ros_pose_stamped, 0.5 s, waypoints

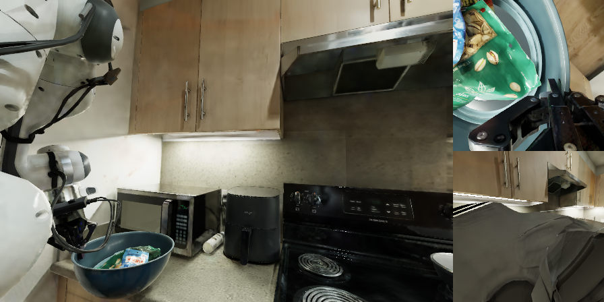R 359 340 126, 17 -24 -96, -67 68 -29, 6. Camera -25 -299 424, 93 37 7, 37 -93 3
pose: {position: {x: 0.3594, y: 0.3401, z: 0.1264}, orientation: {x: -0.373, y: 0.916, z: -0.144, w: 0.033}}
gripper: {position: 0.0056}

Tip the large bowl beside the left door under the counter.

pose: {position: {x: 0.3745, y: 0.4096, z: 0.1348}, orientation: {x: -0.588, y: 0.789, z: -0.140, w: 0.104}}
gripper: {position: 0.0003}
